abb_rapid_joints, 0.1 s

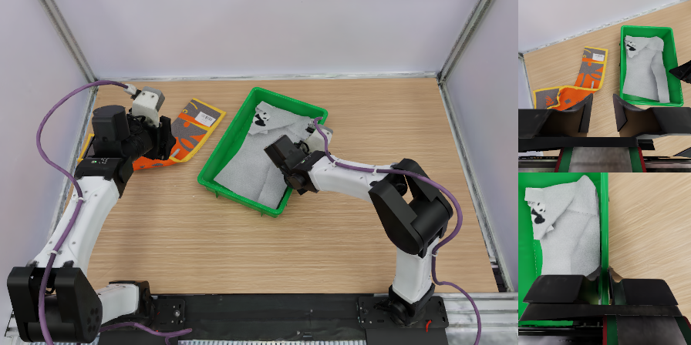R joints 42 108 67 -21 38 62, 369 -86 52, 70 -21 -69, -43 -89 -17, 12. L joints -2 70 54 -14 18 10, 371 249 213, 82 -33 -47, -38 -93 0, 41. Camera -165 10 954, 50 2 -86, -1 -100 -2
T_ROB_R: MoveAbsJ [41.8,108.0,67.3,-20.6,38.5,61.6], vmax, fine, tool0;
T_ROB_R: g_MoveTo 11.9;
T_ROB_L: MoveAbsJ [-1.6,70.1,54.4,-14.0,17.8,10.2], vmax, fine, tool0;
T_ROB_L: g_MoveTo 40.8;

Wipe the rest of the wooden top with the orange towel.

T_ROB_R: MoveAbsJ [41.7,109.0,67.6,-21.3,41.0,61.9], vmax, fine, tool0;
T_ROB_R: g_MoveTo 0.0;
T_ROB_L: g_MoveTo 41.4;
